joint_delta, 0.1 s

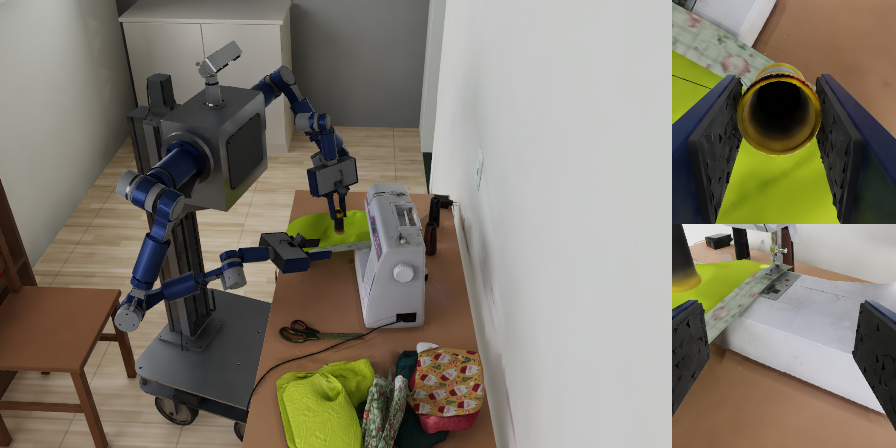R joints -107 66 72 -133 50 40 -33, 351 -66 182, 59 75 -29, 79 -62 1, 62. L joints -129 -102 155 -115 -31 128 -52, 350 88 210, 18 -12 -98, -57 -82 -1, 30. Camera 907 -1476 1309, -28 78 -56, 94 34 0

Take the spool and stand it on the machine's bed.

R500500500500500500500501 L488480501551505467525481
